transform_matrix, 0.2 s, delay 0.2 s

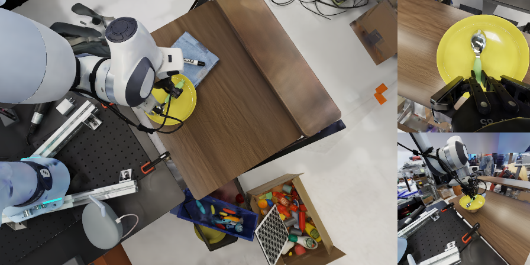R 479 46 97, 12 -18 -98, -33 92 -21, 17. Camera 429 -213 906, 7 12 -99, 86 -52 0
matrix: -0.938 -0.326 0.116 0.479 -0.342 0.923 -0.177 0.046 -0.050 -0.206 -0.977 0.097; gripper: 0.017

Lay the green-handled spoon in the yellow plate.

matrix: -0.938 -0.327 0.112 0.477 -0.343 0.921 -0.185 0.045 -0.043 -0.212 -0.976 0.097; gripper: 0.038
